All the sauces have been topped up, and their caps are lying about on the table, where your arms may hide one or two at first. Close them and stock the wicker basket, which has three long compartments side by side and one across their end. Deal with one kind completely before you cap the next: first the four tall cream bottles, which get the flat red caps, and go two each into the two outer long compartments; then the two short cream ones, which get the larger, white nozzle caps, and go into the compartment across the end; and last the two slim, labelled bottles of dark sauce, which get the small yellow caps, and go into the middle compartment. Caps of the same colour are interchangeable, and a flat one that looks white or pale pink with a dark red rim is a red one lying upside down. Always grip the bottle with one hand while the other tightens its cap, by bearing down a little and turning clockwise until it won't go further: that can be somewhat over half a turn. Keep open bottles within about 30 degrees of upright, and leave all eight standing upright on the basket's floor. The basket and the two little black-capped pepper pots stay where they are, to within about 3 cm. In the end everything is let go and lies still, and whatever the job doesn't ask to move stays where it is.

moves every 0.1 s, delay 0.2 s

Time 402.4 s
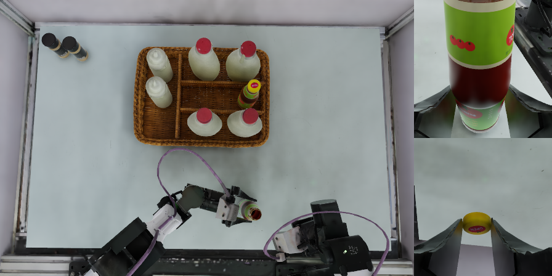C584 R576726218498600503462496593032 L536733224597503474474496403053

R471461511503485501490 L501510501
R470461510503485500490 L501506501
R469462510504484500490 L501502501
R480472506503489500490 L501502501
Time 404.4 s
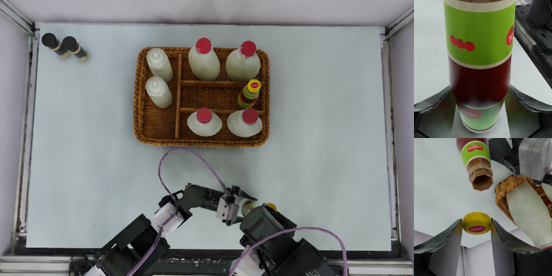C584 R537693229488599512417484553032 L537735225596503474474498403053

R495485504505496500490
R494484505505496500490
R493483506505496501490
R496486506505497500490
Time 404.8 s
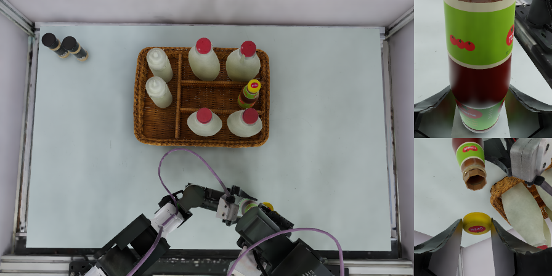C584 R535692228488598513416483551032 L537735225596503474474498403053

R499488505504497500490
R501489504504498500490
R501489505504498500490
R501490505504499500490
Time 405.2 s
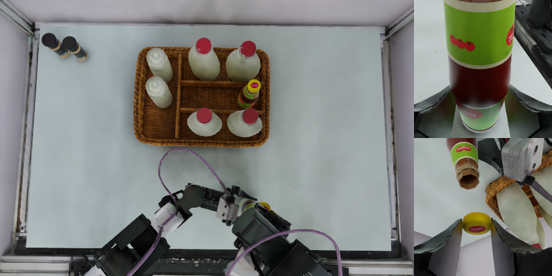C584 R534691229488598513415483549032 L537735225596503474474498403053

R501490505504499500490
R501491504503499500490
R502494502
R502498501
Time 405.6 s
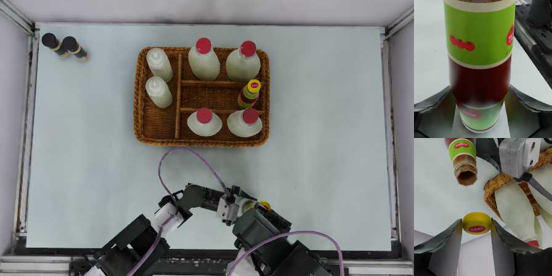C584 R534688230487598516414481548032 L537735225596503474474497403053

hold
hold
hold
hold
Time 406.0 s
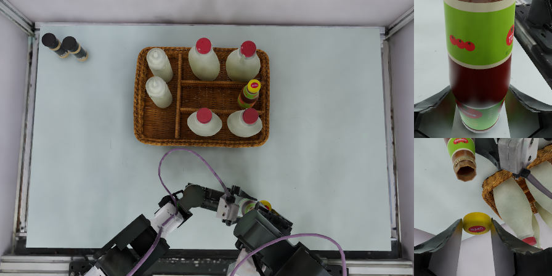C584 R534688230487598516414481547032 L537735225596503474474497403053

R500503496499501499490
R501505491497501498490
R497509488496501498490
R494513486495501498490
R492518488493501496490
R492524490491502494490
R496529492489502492490
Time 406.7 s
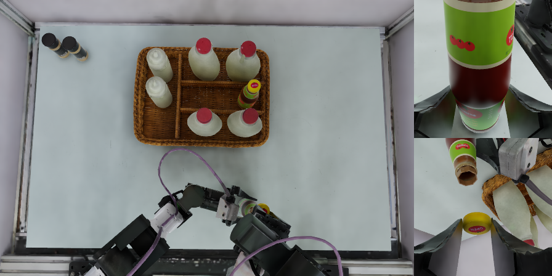C584 R532689227488598515413483546032 L537735225596504474474497404053

R500530492489503492490
R503524491491503494490
R504521490492502495490
R504519490492502496490
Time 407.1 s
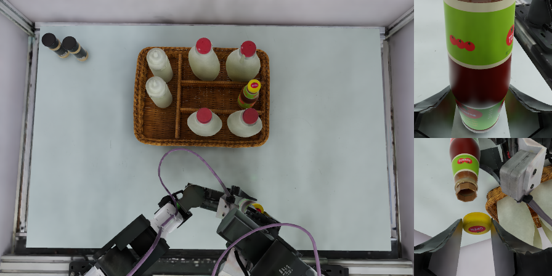C584 R531695227496600508412493547032 L537735224596504474474497404053

R503517491492502496490
R503516492493502497490
R503516492494502497490
R504515492495502498490
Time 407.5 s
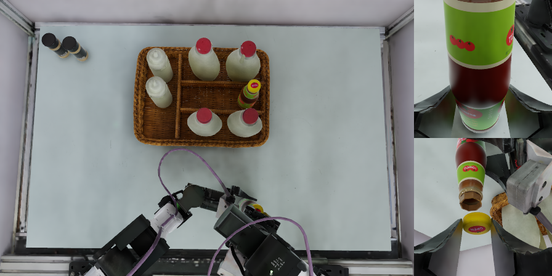C584 R531698227499600505412497547032 L536735224596503474474497404053

R502514493495502499490
R501513494496502499490
R500513495497502500490
R500514494497502500490
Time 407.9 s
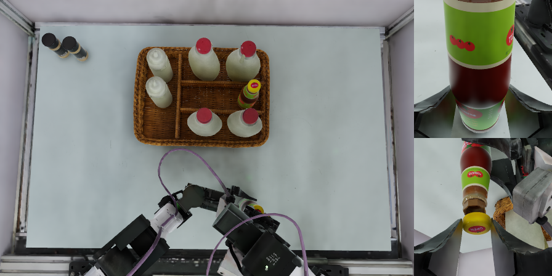C584 R532700226501600502412499547032 L536735224596503474474497404053

R501514495497502500490
R501512495497502500490
R502512494496502499490
R502512494496502499490
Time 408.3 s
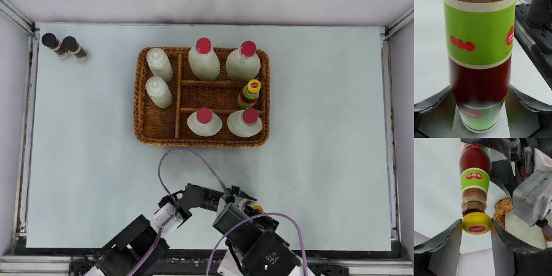C584 R532701226500600503412499547032 L536735224596503474474497404053

R502512494496502499490
R502512494496502499490
R501512495496502499490
R501511497497502498490
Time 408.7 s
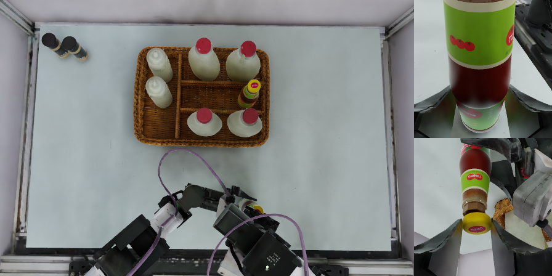C584 R532701225499600502412498547032 L536735224596503474474497403053

R501508500
R501505501
R501504500
R501504500
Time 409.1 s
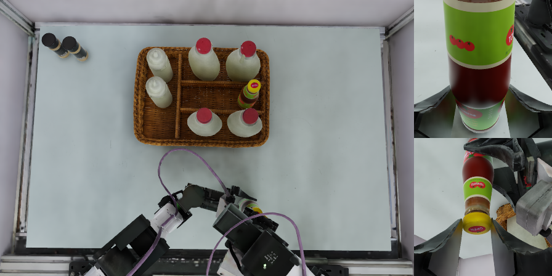C584 R532703224500600500412500548032 L536735224596503474474497403053

R501504500
R501504500
R501504500
R501504500
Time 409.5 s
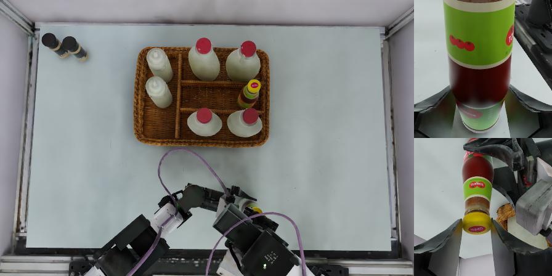C584 R532703224500600500413500549032 L536735224596503474474497403053

R501504500
R501504500
R501504500
R501507500500500499507
R501509500
R502509499499523498500
R502509499498547498500
R501509499497567498500
R501507499497579498500
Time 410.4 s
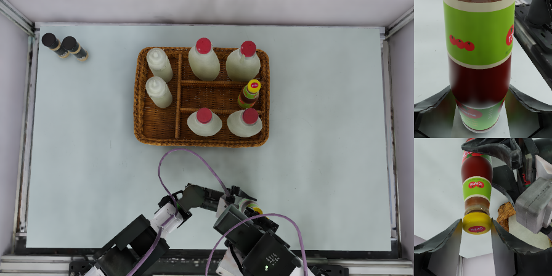C584 R532703224498600502425497566032 L536735224596503474474497403053

R500507500497569498500
R500508500496558498500
R501507499496561499500
R501505499496569500500
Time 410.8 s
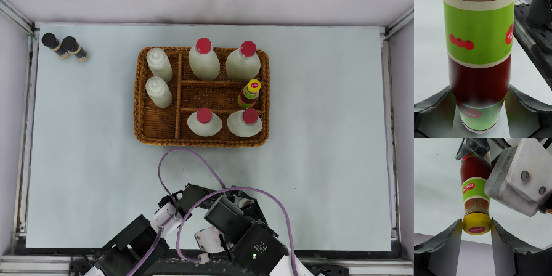C584 R531704225500600502472498596032 L536735224596503474474497403053

R501504499497578500500
R500503498497583500500
R501503499497571499500
R501503499496557499500
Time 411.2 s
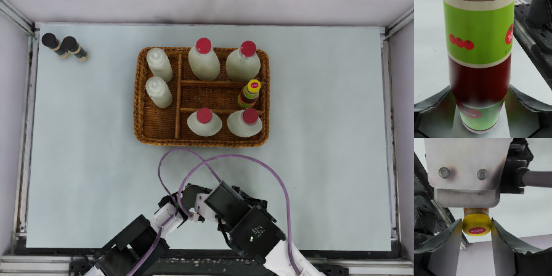C584 R531705226500600502536498593032 L536735224596503474474497404053

R501503499496559499500
R501502498496568499500
R500502498496578499500
R500502498496583499500
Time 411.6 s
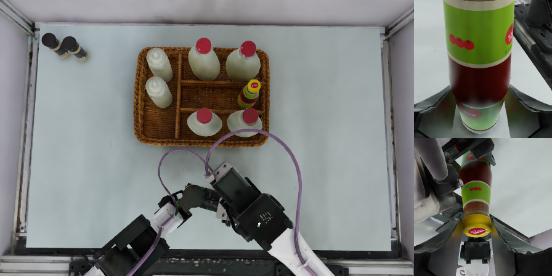C584 R532705227500600502582499557032 L536735224596503474474497404053

R501502497497570499500
R502501498498557500500
R502501499499562499507 L501501503
R502500501500572499500 L502501504498497501490
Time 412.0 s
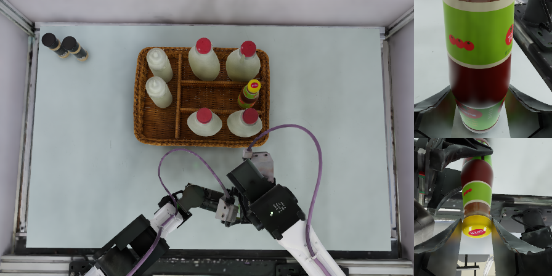C584 R532706226500600498600500495033 L536735223596503472472498404053

R502499502501581498500 L502500504498497501490
R502496503502585498500 L501501504498498501490
R503495503502574499500 L501501504
R505494501503560499500 L501501503
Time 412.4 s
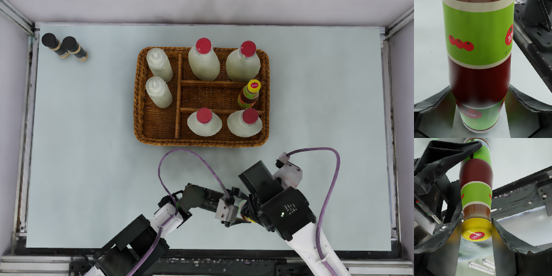C584 R532707225500600496576497435033 L536735223596503472472497404053

R505493502503539500500 L502501502
R504493502502525500500 L502501503
R504493502502514500500 L501501503
R504493502502509500500 L501501503
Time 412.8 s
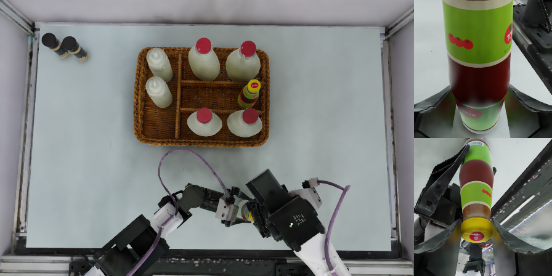C584 R532707225500600496541497409033 L536735223596503472472496404053

R504493501503506500500 L501501502
R504492501503505500500 L501501502
R503492501503503500500 L501501502
R503493501 L501501502
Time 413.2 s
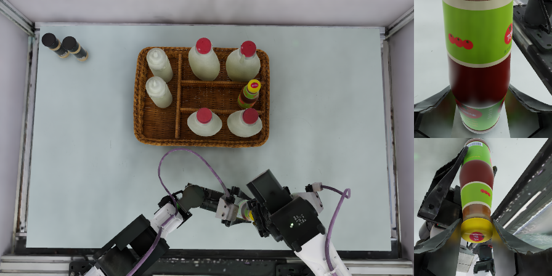C584 R533707225500600496535496406033 L536735224596503472472496404053

R502493500
R502493499
R501493498
R500494498
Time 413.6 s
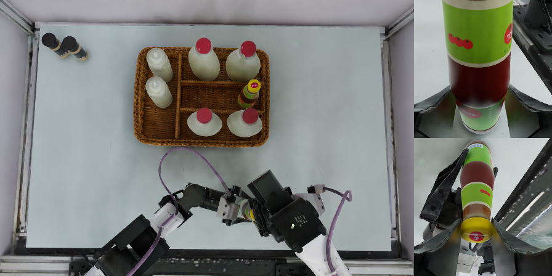C584 R534707226502600498532497405032 L537735224596504473473495404053

R499494497 L499501498
R499494497 L499501498
R498495497 L499502498
R499496498 L499502498
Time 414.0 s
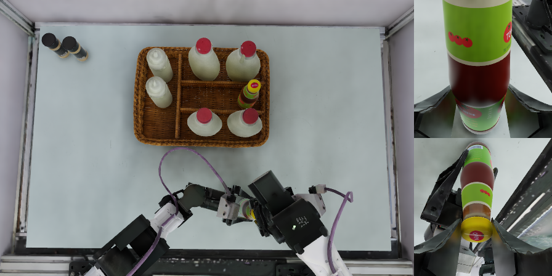C584 R534707226502600499532498405032 L537734225596503473474496404053

R499496498 L498503498
R499497498 L498503498
R499497498 L498503497
R499497499 L499503497
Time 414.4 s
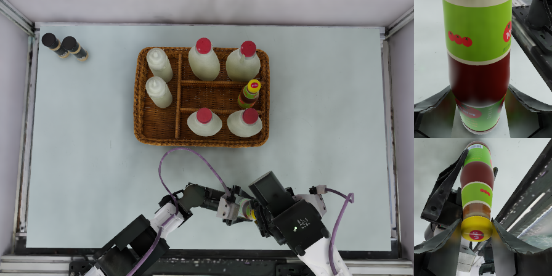C584 R534706226502600499532499405032 L537734225596503474474497404053

R499498499 L499503497
R499498499 L498503498
R499498499 L499503498
R499498500 L499503498
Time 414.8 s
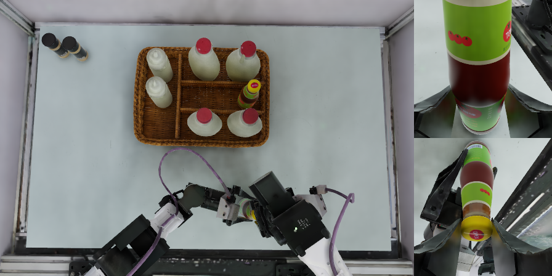C584 R534706226502600499533499406032 L537734225596503473473497404053

R498498500 L499503498
R498498500 L498503499
L498503499
L498504498
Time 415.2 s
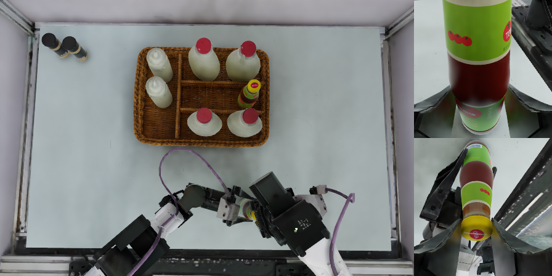C584 R534706225501600499533498406032 L537734225596503473473498404053

L498504498
R499500501500500501517 L499504498
R499500501500500501517 L499503499
R500503501500501500513 L500500500
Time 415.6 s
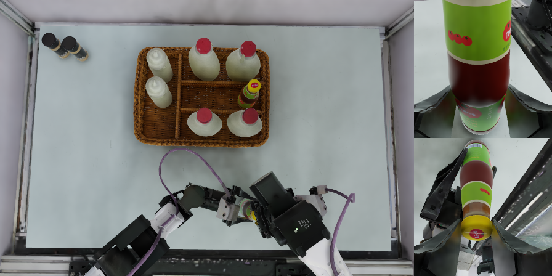C584 R533704225499600500534500406042 L537735224596504473473497404053

R503514502497501496500
R502519504496501495500
R502519504497501495500
R503506503499501497500 L500500500500500500533
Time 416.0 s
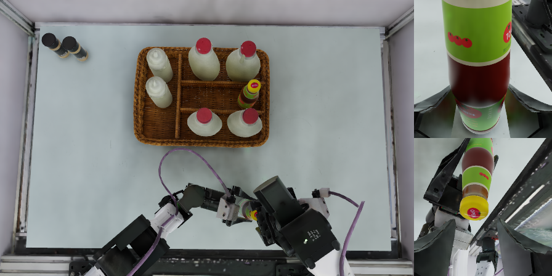C584 R533702225496600501534502406048 L537735224596504473473497404053

R502490504503501500500 L500500500500500500533
R502478507507501503500 L500498500500500499529
R502471509509501506500 L504487503504500495500
R507474507509496504500 L505482504506500493500
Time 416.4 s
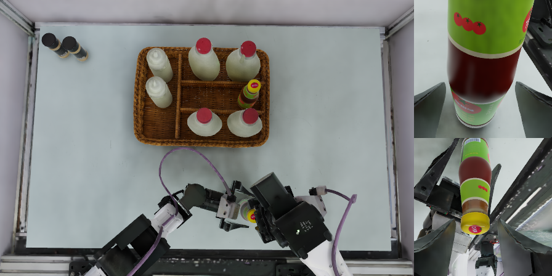C584 R533703225498600498534499406048 L535740223596508473474489404084

R511479503508491503500 L505482504507500493500
R518483502508484501500 L504481503505500496500
R524485503508481500500 L502482502502500500500
R532486503508477499536 L501472503503500502500
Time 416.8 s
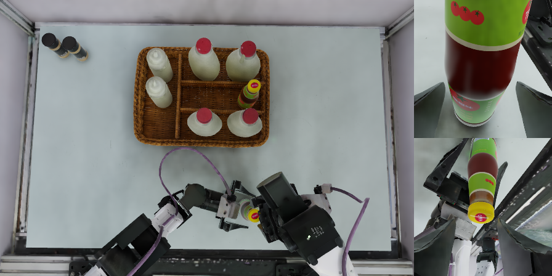C584 R535700226495600503538505408048 L535739223596507473474490404084

R537488501509474498536 L501461503504500504500
R540491497508473497526 L501453504507500506500
R541494493507473497500 L501452504508500509500
R536499490505476496500 L499457505508499513500
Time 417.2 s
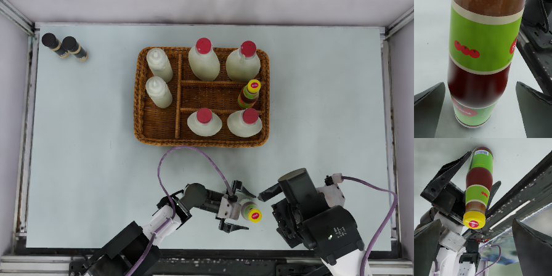C584 R546697228494599508557510418084 L535728223596511473474491404084

R531501490504479496500 L497467502506499517500
R519501492503484497500 L496484499504500516500
R514500495503489498500 L496490496503500515500
R509499497503492498500 L496494496502501514500
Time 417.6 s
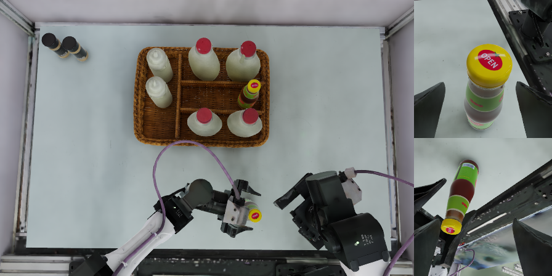C584 R554697226495599510569511428084 L536715226595520474475496403084

R508499498503495499500 L497489496503501512500
R507498498503496499500 L499481498505501508500
R506498499503498499500 L499479498506501505500
R504498500 L500481498506501503500
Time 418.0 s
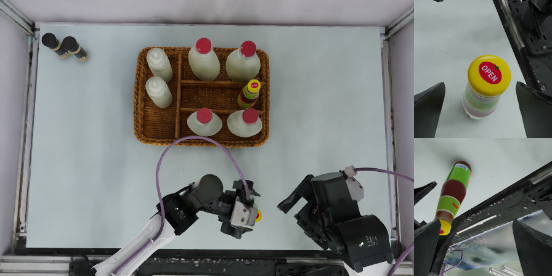C584 R556697225495599510573510433084 L535714225591532474475492403084

R503498500 L501482498506501501500
R503498500 L502481499506501500500
R503498500 L503478499506502499500
R503498500 L504476500507502498500
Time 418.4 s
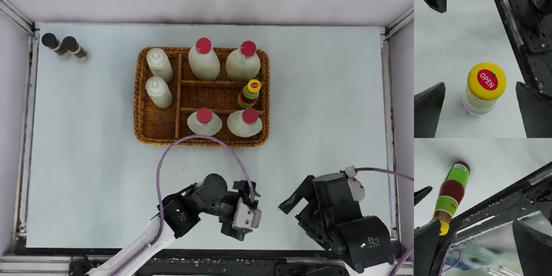C584 R556697225495599510574510433084 L535713225590536474476491403084

R503499500 L504478500507502498500
L503482498506501498500
L502484498505501498500
L502484498505501497500
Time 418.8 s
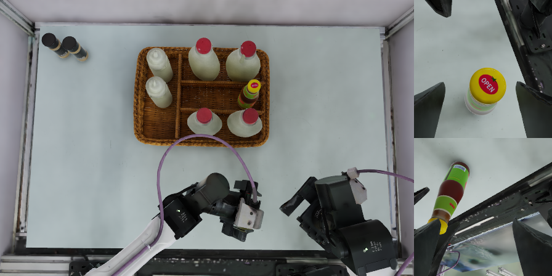C584 R557697224496599511574511434084 L536711225589537474475493403084

L502484499505501497500
L502483499505501497500
L502485499505501497500
L502488500504501498500
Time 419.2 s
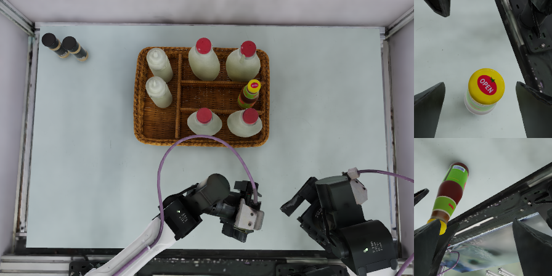C584 R557697224496599511574511434084 L536710225589537475475494403084

L501496500
hold
L500504500
L500504500
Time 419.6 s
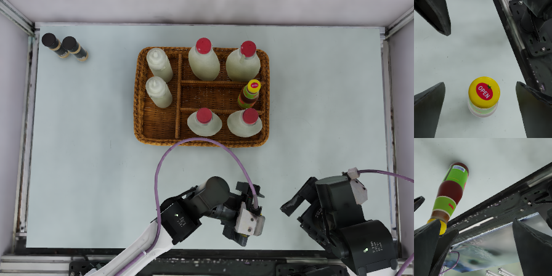C584 R557697224496599511574511434084 L536706225590535475474499403084

L500503500
L500503500
L500503500
L500503500
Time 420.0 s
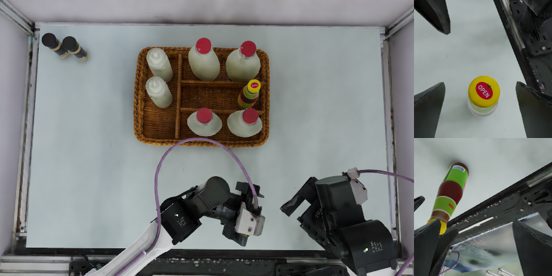C584 R557697224496599511574511434084 L536706225590536475474499403084

L500503500
L500503500
L500503500
L500502500499500500460
L500502500499500500460
L500502500499500500460
L500502500499500500473
L500502500499500500478
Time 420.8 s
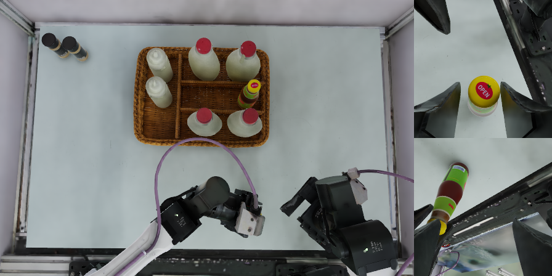C584 R557697224496599511574511434084 L536706225590536475474499403042

L500502500499500500489
L500502500499500500489
L500502500499500500489
L498498498498500502490
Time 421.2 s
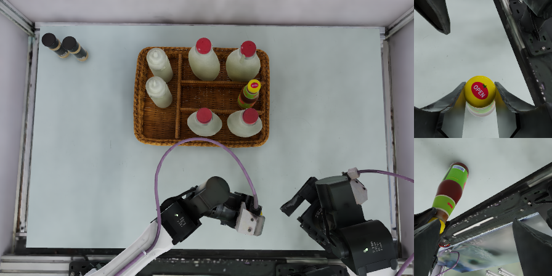C584 R557697224496599511574511434084 L536706225590536475474498403031

L496493497496500504490
L496477497497500504490
L496462497497500503490
L499447500499500500490
L503432503503500496490
L495433513505495494490
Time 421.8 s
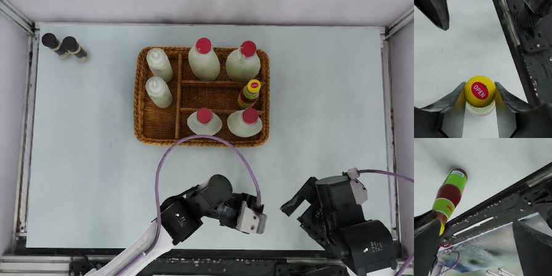C584 R557697224496599511574511434084 L534705224587542474475490404031

L483442520505491495490
L470455525503487497490
L461455530503485497490
L459446532505484495490
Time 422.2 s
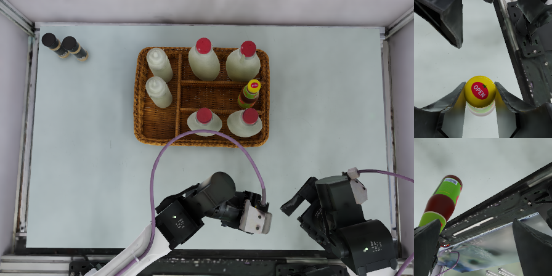C584 R557697224496599511574511434084 L533697228587544478481490402031

L471446522507489493490
L472447519507490493490
L472449519506490493490
L467447524506488493490
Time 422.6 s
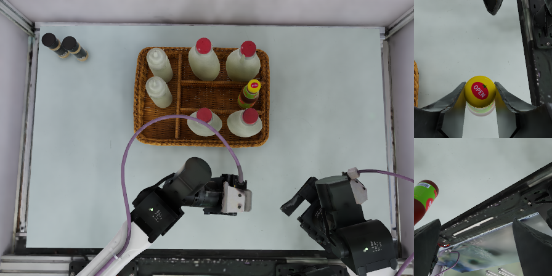C584 R557697224496599511574511434084 L521694238587548492497489401031

L471445523508489492490
L470442524510488491490
L470442522510489491490
L465443524509488492490
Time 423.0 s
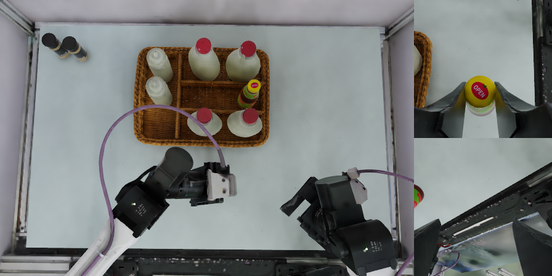C584 R557697224496599511574511434084 L513692245587550501508488401031

L470446521509489492490
L470446522510489493490
L470447521510489493490
L465446523510487493490
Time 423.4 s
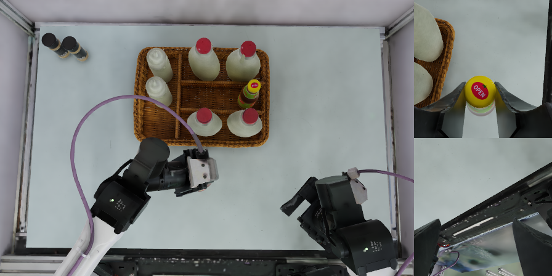C584 R557697224496599511574511434084 L504689253586550512520489403031

L470447520510489493490
L469447522511488494490
L470445522512488493490
L467445526512487493490
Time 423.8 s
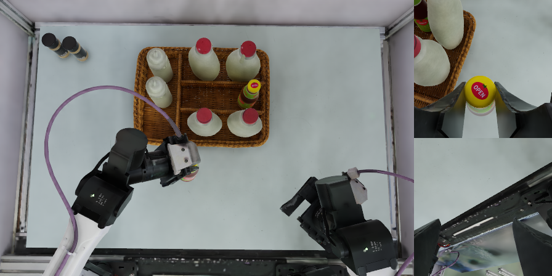C584 R557697224496599511574511434084 L495686261583551522532489406031

L470449523512488494490
L472449526512487494490
L475450529512487494490
L474451532512487493490
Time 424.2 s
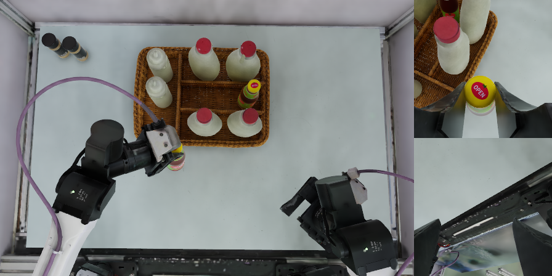C584 R557697224496599511574511434084 L486682269580550534543491410031

L476455532512488494490
L482460532511489494490
L490462530511491494490
L494460529512492494490
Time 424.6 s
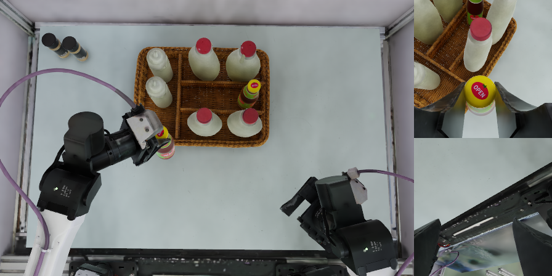C584 R557697224496599511574511434084 L478679277575549544555491417031

L495458527514493493490
L494455525515494493490
L494454522515494494490
L496454520515495494490
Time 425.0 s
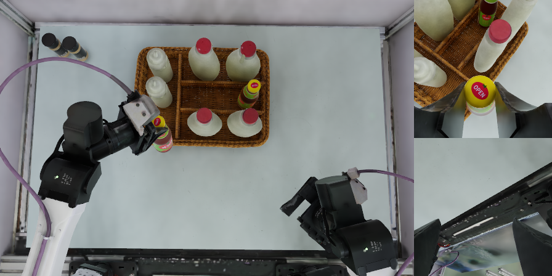C584 R557697224496599511574511434084 L477680282573549547559490420031

L497455520515496494490
L498456519515496494490
L498456520515496494490
L497455518515496494490
